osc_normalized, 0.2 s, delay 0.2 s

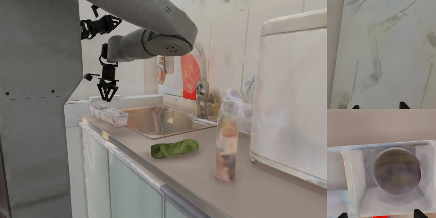R 302 225 860, -14 1 -99, -1 100 1, 48. L 417 347 1220, 93 21 30, 17 -97 16, 30. Camera -10 -785 1002, 51 84 -18, 85 -52 0

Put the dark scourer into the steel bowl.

[-0.020, 0.032, -0.010, -0.008, 0.000, 0.017, -0.07, 0.000, 0.000, 0.000, 0.000, 0.000, 0.000, 0.34]
